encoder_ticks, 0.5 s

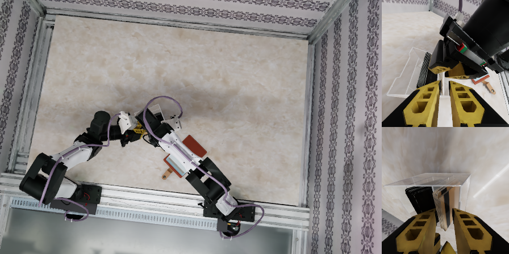R joints 49 112 78 -35 1 114, 286 29 53, 25 25 -94, -86 -38 -33, 25. L joints -20 89 26 27 43 8, 269 68 80, 28 -85 -44, -86 -43 28, 13. Camera 55 -150 1451, 18 2 -98, 11 -99 0
2601,3319,2931,1650,2060,3346,25,1815,3064,2349,2357,2537,2136,13

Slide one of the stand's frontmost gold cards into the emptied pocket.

2587,3305,2910,1681,2027,3323,24,1816,3104,2346,2397,2513,2135,14
